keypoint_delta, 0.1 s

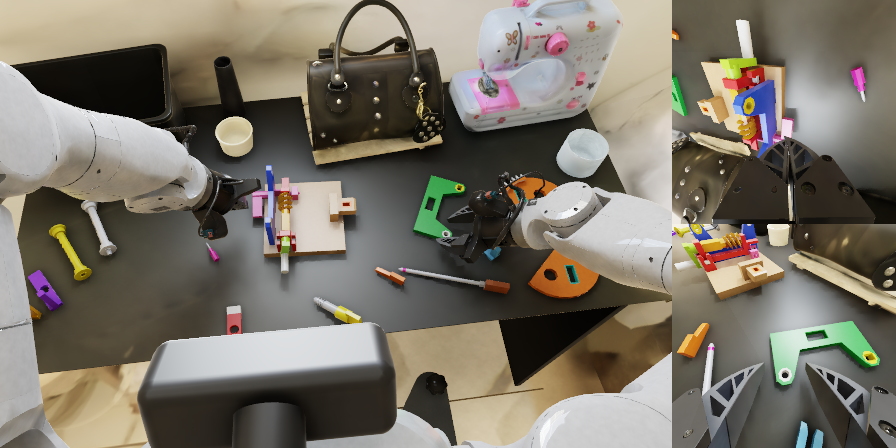R 215 836 479, -61 71 35, 50 1 87, 50. L -170 777 505, 30 88 37, -93 35 -8, 0. Camera 856, 0 86 51, 100 0 0

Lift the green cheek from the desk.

R493507504499500498504500505 L500500500500500500500500500
